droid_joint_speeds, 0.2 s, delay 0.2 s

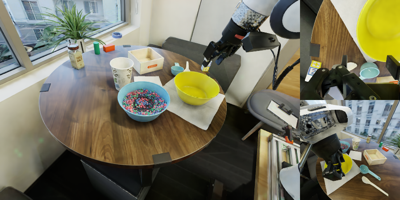R joints -12 -24 2 -144 -5 137 24, 473 -96 129, 26 -11 -96, 52 85 4, 66. Camera 413 503 404, 34 -66 -67, -84 -53 9

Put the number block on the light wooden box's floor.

[-0.23, 0.13, 0.01, 0.09, -0.22, 0.08, 0.35, 0.24]
